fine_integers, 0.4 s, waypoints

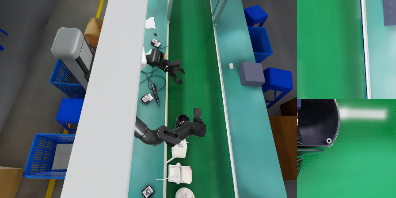R 515 -159 87, -5 37 -93, 100 -3 -7, 18. L 481 223 138, 80 -14 -58, -17 -99 1, 92. Camera 214 -514 1368, -3 39 -92, 100 7 0
51518,-15892,8661,-20324,-19395,-3188,1833,48050,22305,13799,27153,-2207,13926,9240

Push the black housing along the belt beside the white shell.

51997,-16048,6853,-20365,-19367,-3293,44,48051,22305,13799,27153,-2207,13926,9240
